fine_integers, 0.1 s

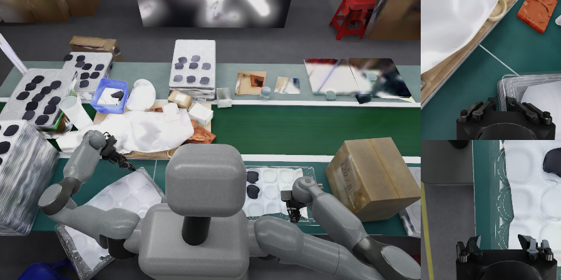R 206 -417 128, 0 -7 -100, 100 1 0, 70. L 455 384 76, -3 -46 -89, -79 -54 31, 18. Camera -187 -49 1340, 55 1 -83, 2 -100 0
20565,-41663,12830,21736,22023,-762,6990,45540,38438,7638,24099,-11857,2458,1829

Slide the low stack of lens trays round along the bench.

20576,-41660,12835,21735,22021,-760,7046,44858,36649,7639,23836,-12177,2146,2020
